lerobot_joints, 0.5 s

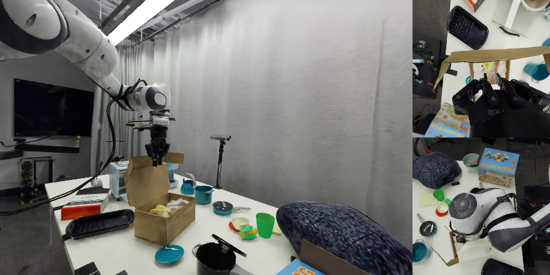R joints 24 14 1 -95 0 108 97, 574 261 288, -3 1 -100, 95 30 -2, 30. Camera 182 -407 444, 72 69 -4, 69 -72 4
{"j1.pos": 23.8, "j2.pos": 14.3, "j3.pos": 0.5, "j4.pos": -95.3, "j5.pos": 0.2, "j6.pos": 108.4, "j7.pos": 96.7, "grip.pos": 34}

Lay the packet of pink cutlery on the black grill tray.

{"j1.pos": 19.5, "j2.pos": 15.5, "j3.pos": -0.9, "j4.pos": -100.6, "j5.pos": 2.7, "j6.pos": 116.0, "j7.pos": 87.8, "grip.pos": 50}
